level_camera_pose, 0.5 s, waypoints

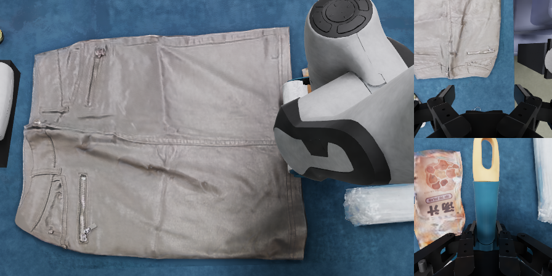R 229 808 324, 25 97 -1, 2 -1 -100, 25. L -247 553 172, 1 100 0, -1 0 -100, 85. Camera 869, 0 94 34, 100 0 0
R557702331525597499502499400025 L438638293501600500499500400085

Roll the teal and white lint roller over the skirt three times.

R536691331526597500504499400000
